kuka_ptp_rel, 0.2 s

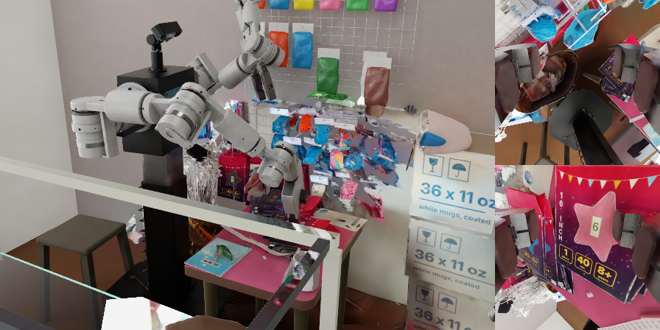R joints 3 81 124 58 6 42 -14, 555 23 74, -3 62 -78, 3 -78 -62, 101. L joints -37 107 38 99 -59 127 57, 264 515 398, 30 0 -95, 63 -75 20, 102. Camera 946 -1615 886, -32 88 -34, 94 34 0

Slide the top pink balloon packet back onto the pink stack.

R: PTP_REL {A1 -0.15, A2 -0.98, A3 -0.07, A4 -0.67, A5 -0.22, A6 1.14, A7 -0.68}
